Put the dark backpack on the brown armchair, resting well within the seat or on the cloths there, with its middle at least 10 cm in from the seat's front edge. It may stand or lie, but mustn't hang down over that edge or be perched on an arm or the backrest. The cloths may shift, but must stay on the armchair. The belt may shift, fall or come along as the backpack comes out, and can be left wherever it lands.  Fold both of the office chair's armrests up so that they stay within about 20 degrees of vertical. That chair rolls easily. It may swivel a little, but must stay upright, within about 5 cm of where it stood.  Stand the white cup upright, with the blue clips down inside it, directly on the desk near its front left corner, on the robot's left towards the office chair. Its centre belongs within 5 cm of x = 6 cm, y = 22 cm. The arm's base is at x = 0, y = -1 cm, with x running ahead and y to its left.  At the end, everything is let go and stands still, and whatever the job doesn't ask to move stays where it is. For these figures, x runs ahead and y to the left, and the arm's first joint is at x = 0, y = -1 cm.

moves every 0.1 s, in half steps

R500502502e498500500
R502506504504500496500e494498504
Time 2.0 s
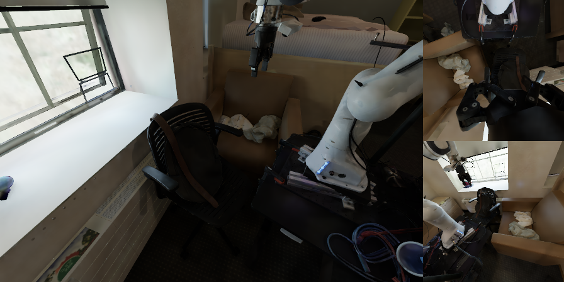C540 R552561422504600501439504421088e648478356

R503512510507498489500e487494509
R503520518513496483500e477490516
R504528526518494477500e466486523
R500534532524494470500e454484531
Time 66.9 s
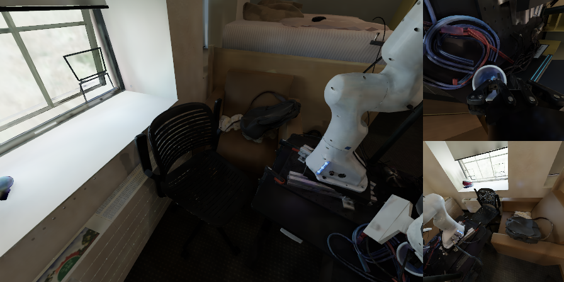C540 R660639295566572521559433545027e623484331

R499508490496500504468
R499508492496500504478
R500508494498498504488
R500508506500498504490
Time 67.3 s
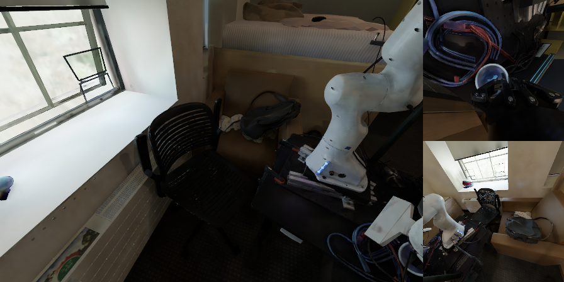C540 R660639293565573520559434546010e623485331

R500506504500498504490
R498504504500500502491
R498504504
R496502506
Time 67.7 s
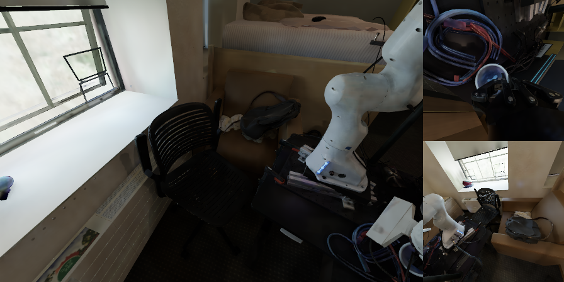C540 R660640293564574520560435547010e624485331

R496502506
R496502506
R484470507
R470438506
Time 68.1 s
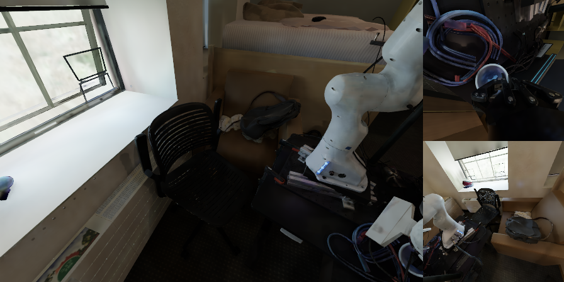C540 R659639293564574520560435547010e624484332

R460404507
R456376505
R468388500
R480414501
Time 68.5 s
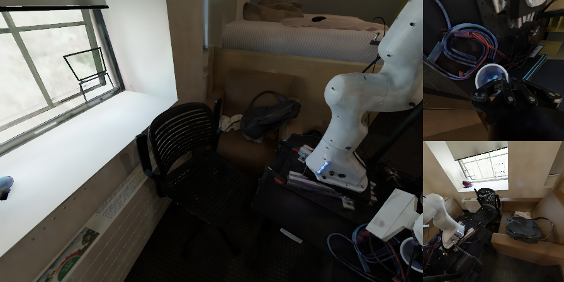C540 R654629293565574520560435547010e623480341

R488446505
R492466507
R492476505
R494480500
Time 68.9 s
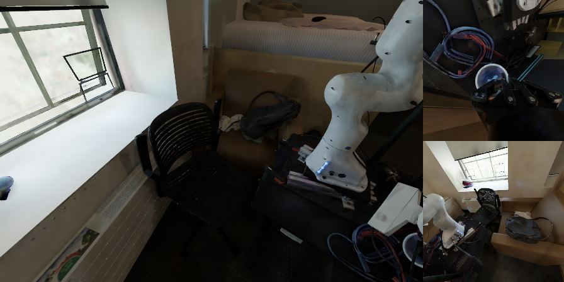C540 R654625294564574520560435547010e623478346

R496484496
R500488496
R502494498
hold
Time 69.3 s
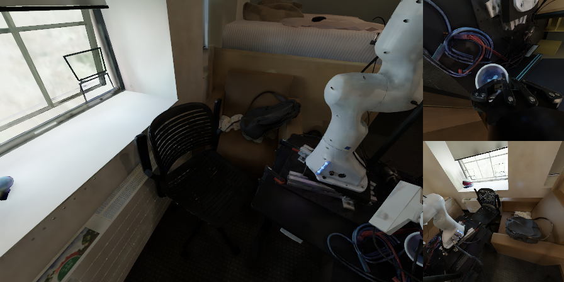C540 R653623294565574520560435546010e623477348

hold
R500504500
hold
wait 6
R480500505511510507491
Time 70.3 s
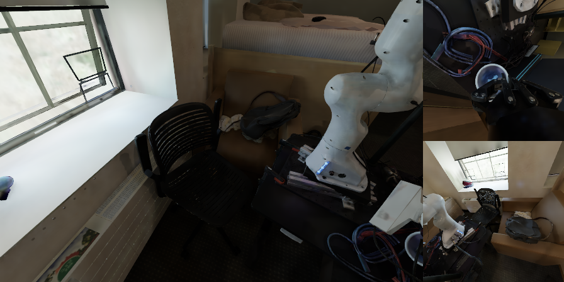C540 R653623294564574520560435546010e623477348

R459496509521520513491
R441492514529528518491
R433486515531532518491
R433480515531536518491
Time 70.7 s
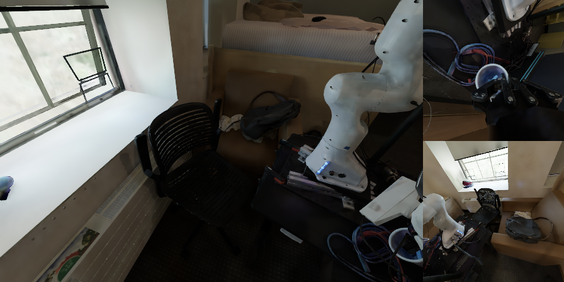C540 R646624296561576523569435531010e622477348

R435474515533536518491
R435472515534536520491
R435472515534536520491
R437472513534536520491
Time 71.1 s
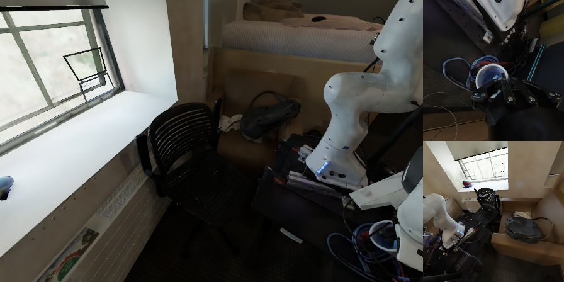C540 R635622299557578526580440504010e620476352

R435474513533536518491
R429478515534536520491
R421484520536536521491
R425484519536536521491
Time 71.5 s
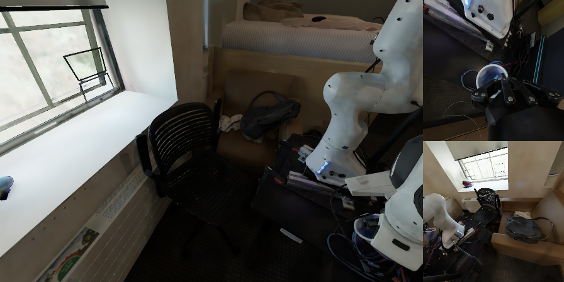C540 R625619302554579530584450481009e618476354

R431482517535536519491
R435484517535536519491
R437486519535536519491
R435494523535536519491
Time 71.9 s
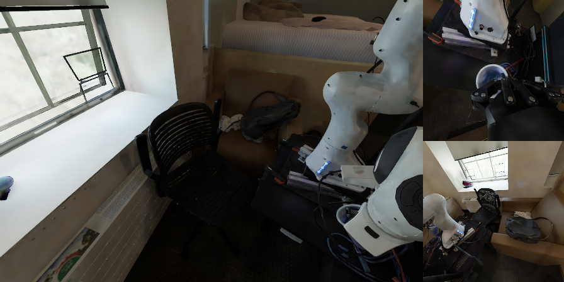C540 R615618305551579534584465458009e617476354

R436500529535536517491
R434508535535536517491
R435516541537536517491
R435520545537536517491
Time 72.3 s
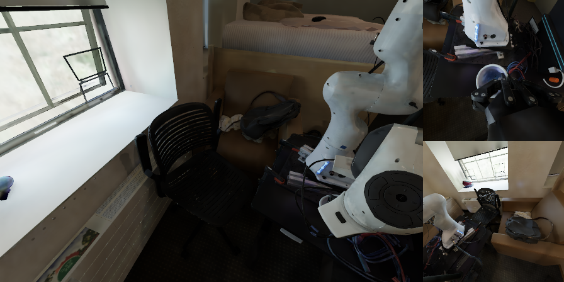C540 R605619312549578538577481439009e614476353

R435524547537536517491
R435526549537536517491
R435526549537534519491
R435526549539534519491
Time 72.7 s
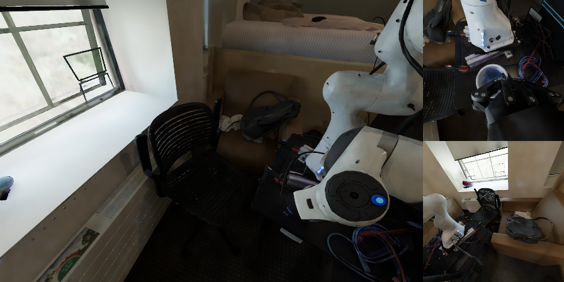C540 R596623320549576543565500424009e610478350

R437524547537534517491
R452518532529526512491
R462524525523520508491
R469528518519516509491
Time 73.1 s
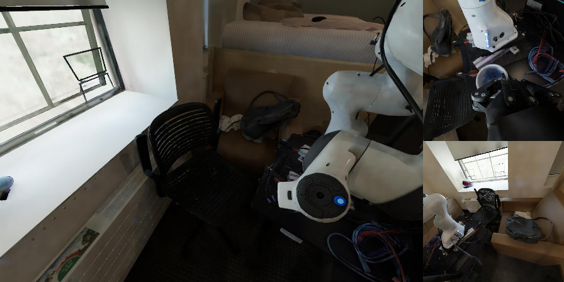C540 R590626326550574546554515417009e606480346

R473532514517512507491
R477528510512508505491
R480530501508506505491
R484530497504504504491
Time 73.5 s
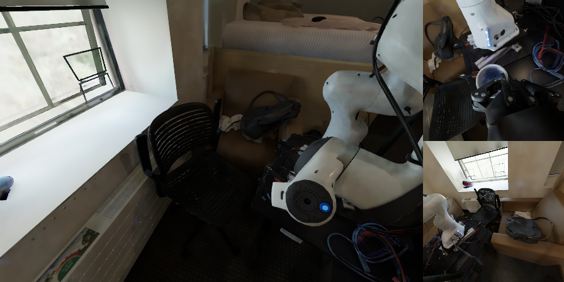C540 R588629328551572548551520416009e604482342

R488530495
R490528495
R491528493
R493522490
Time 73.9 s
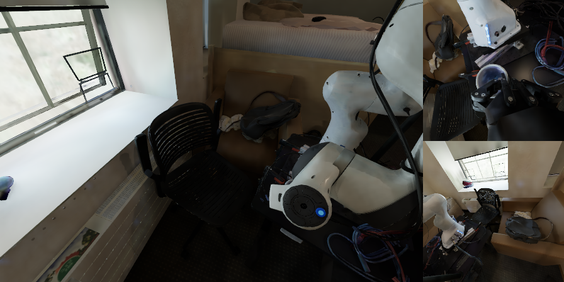C540 R587632329550571549550522416009e603484339

R495522490
R495522488
R497518488498502500522
R497516488498502500522
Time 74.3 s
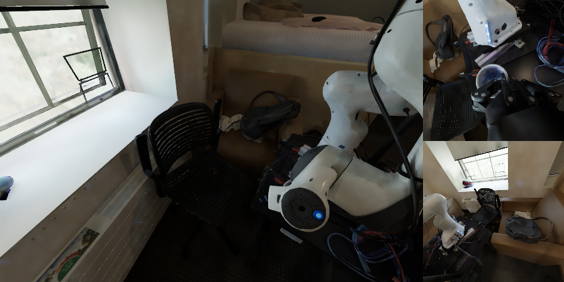C540 R586634329550571549550523417014e602485338

R499512486498502500522
R499510486498502500512
R499510486
R499510486
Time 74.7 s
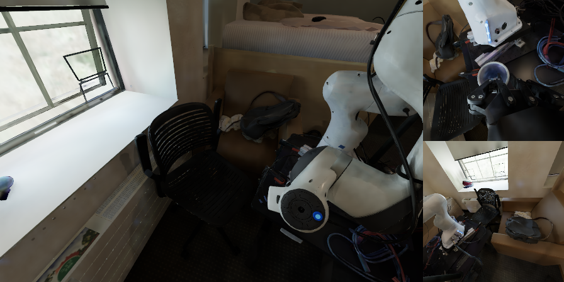C540 R586635329550571549550523417031e602485337

R501508486
R503508490
R504504494
R504502496
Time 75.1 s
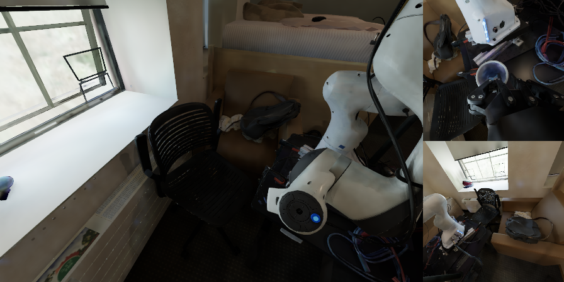C540 R586635328550572548549523416031e601486336

hold
hold
hold
hold
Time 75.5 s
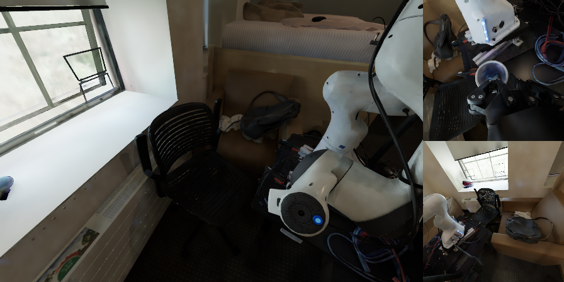C540 R587636327550572549550522416031e601486336

hold
hold
R485472489
R470446474
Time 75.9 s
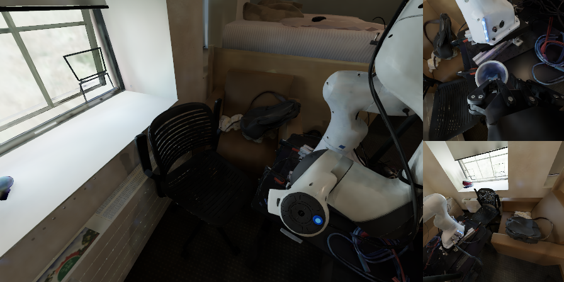C540 R586635326550572548550522416031e602486336

R457414461
R451386455
R447364456
R445352460
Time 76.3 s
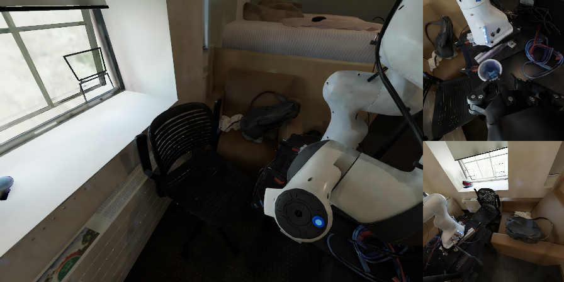C540 R580625319552572546549519415031e603484339

R458386479504498504500
R474426498506498506500
R489464513508500505500
R496484522512500505500
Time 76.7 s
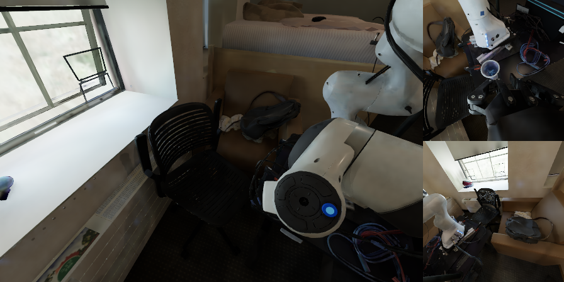C540 R576612314552573544550517415031e605481344

R498488522512500505500
R496488522512500505500
R497490516508500503500
R499492510
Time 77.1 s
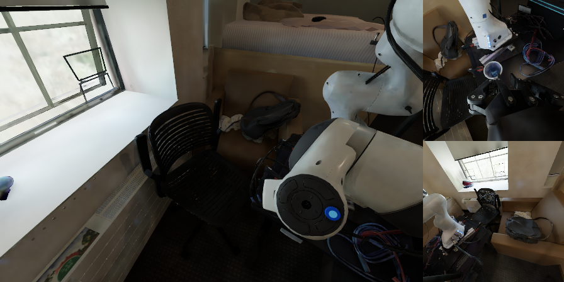C540 R575611316550572548550521416031e605481344

R498494504
R500494502
R500496500
hold
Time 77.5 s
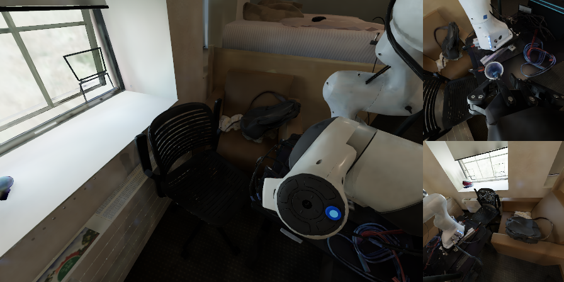C540 R575611317550572548549522416031e605481345

hold
hold
hold
hold
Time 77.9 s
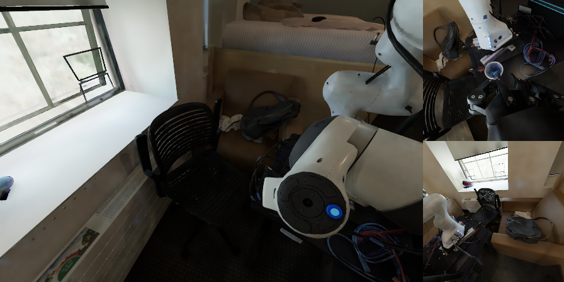C540 R575610316550572548549522416031e605481345

hold
hold
hold
hold
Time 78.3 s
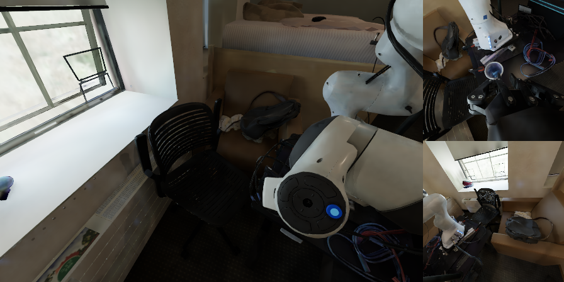C540 R575610316550572548549522416031e605481345

hold
hold
hold
hold
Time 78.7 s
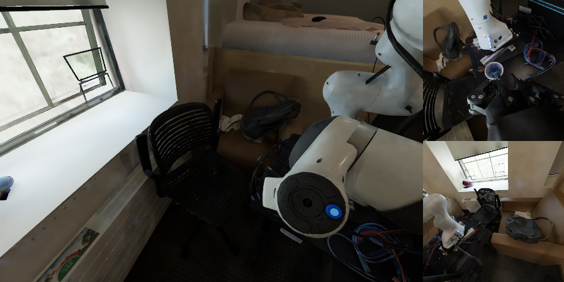C540 R575610317550572548549522416031e605481345

done
